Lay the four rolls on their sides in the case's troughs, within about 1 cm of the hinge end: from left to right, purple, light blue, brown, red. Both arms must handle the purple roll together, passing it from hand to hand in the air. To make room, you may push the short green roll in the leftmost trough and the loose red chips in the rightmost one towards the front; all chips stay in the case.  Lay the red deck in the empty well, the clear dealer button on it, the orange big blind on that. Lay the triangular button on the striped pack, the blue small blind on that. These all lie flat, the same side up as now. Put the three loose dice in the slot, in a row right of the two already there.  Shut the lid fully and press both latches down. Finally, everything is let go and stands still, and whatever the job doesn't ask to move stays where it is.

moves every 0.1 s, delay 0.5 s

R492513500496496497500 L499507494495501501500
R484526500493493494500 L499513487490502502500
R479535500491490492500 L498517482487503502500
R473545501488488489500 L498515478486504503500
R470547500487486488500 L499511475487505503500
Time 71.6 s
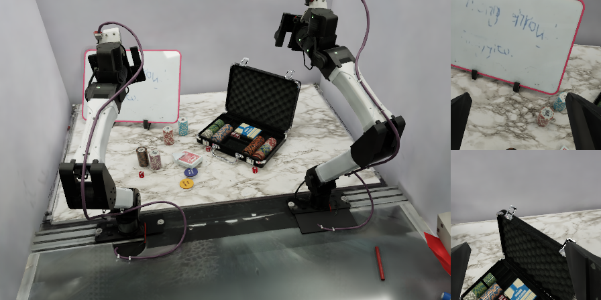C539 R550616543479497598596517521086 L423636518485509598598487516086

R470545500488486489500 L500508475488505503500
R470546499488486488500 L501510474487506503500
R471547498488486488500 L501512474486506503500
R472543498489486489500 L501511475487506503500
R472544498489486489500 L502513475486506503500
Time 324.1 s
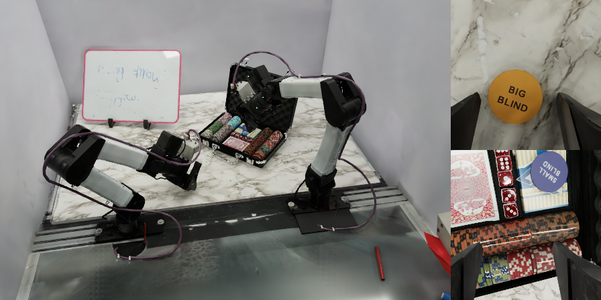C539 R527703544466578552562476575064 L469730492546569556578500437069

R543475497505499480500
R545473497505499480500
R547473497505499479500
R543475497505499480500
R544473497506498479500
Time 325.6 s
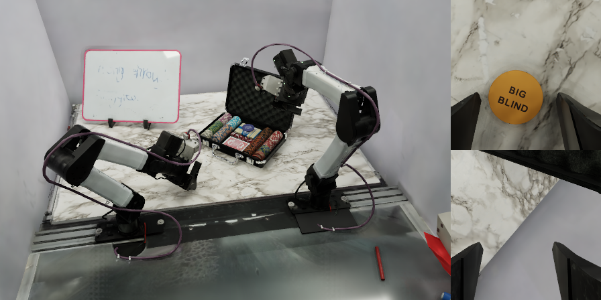C539 R567682543509577563529437572064 L469729492546569556578499437069

R515489497502501493500
R514489497503501493500
R512491497502501494500
R510492497502501496500
R508494498502502497500
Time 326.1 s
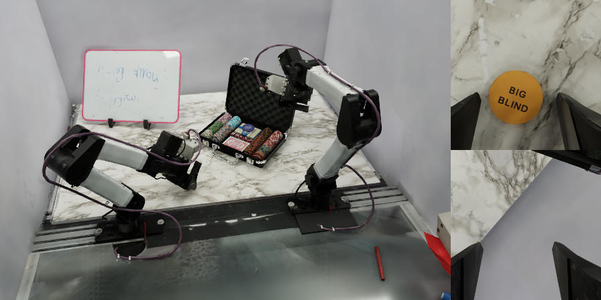C539 R572679543515574565523433571064 L469729492546569556578499437069

R507495498502502497500
R505495497502502498500
R505495497502502498500
R504496498
R503498498
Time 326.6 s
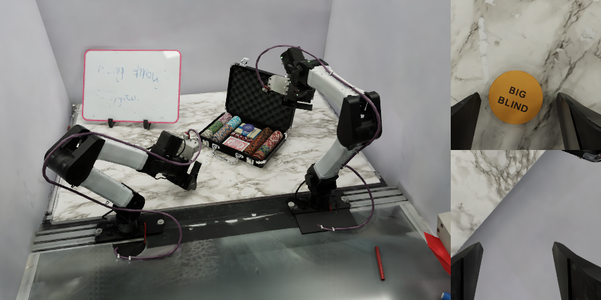C539 R575677543517573566520432570064 L469729492546569556578499437069

hold
hold
hold
hold
hold
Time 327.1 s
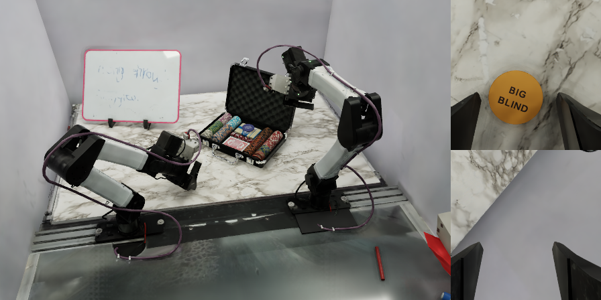C539 R576676543519572567519430569064 L469729492546569556578499437069

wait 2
L500500500500500500494
L500501500500500500494
L500501500500500500488
L500500500500500500488
L500500500500500500488
L500501500500500500488
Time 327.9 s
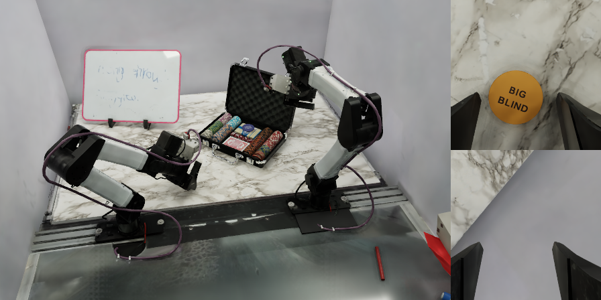C539 R577675543520571567519430569064 L469729492546569556578499437068

L500501500500500500488
L500500500500500500488
L500500500500500500488
L500500500500500500494
L500500500500500500494
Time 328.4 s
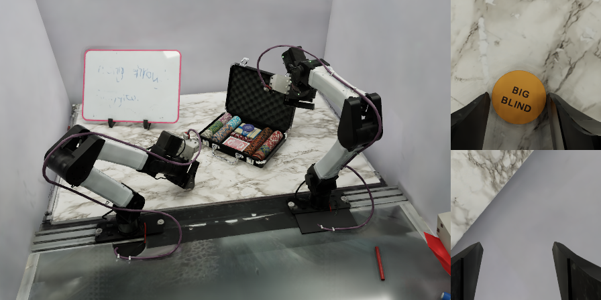C539 R577675543520571567519430569064 L469729492546569556578499437050

L500500500500500500494
L500500500500500500504
hold
hold
L501495500501500499500
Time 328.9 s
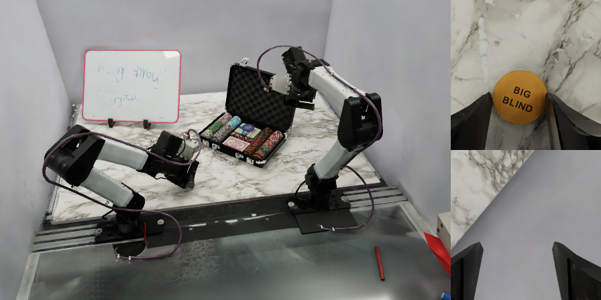C539 R577676543520571567519430569064 L469729492546569556578499437048

L501490501502500499500
L503484503
L504480506
L512477516499501501500
L521473526499502501500
L528476534499503501500
L530483536499504501500
L530487536500505500500
L532486537501505499500
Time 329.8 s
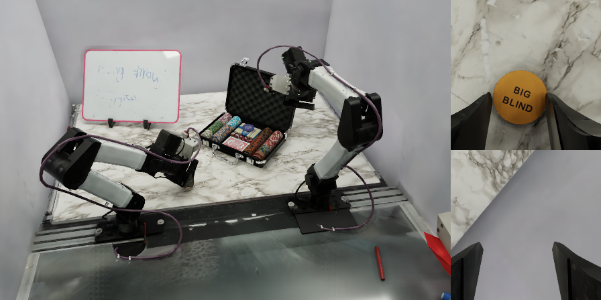C539 R577676543520571567519430569064 L469727492546568557578499437048

L535483539502506497500
L537481542503506496500
L529483532503505496500
L528484531503505497500
L529485532503505497500
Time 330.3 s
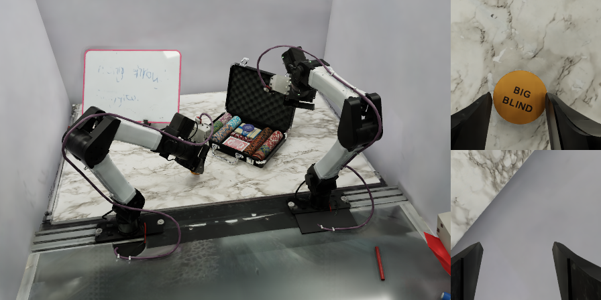C539 R577676543520571567519430569064 L478722503545572553577500436048

L534484539502505498500
L525488529501504498500
L524489527501504499500
L523491527500505499500
L530489534500505499500
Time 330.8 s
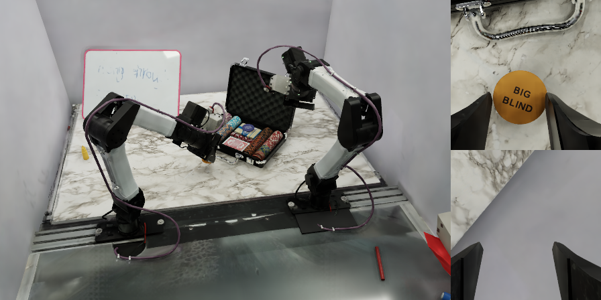C539 R577676543520571567519430569064 L488719515547571552574499433048

L523492527500505499500
L520494523499505500500
L517496519499505500500
L519496522499504500500
L517497520499504500500
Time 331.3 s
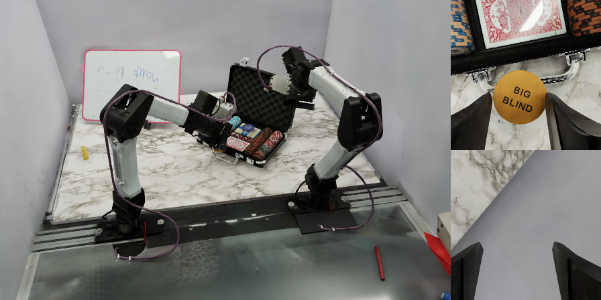C539 R577676543520571567519430569064 L498715527550569552572500431048

L513498514499503500500
L510500512499503500500
L508501510499503500500
L508503510499503500500
L508503509500503499500
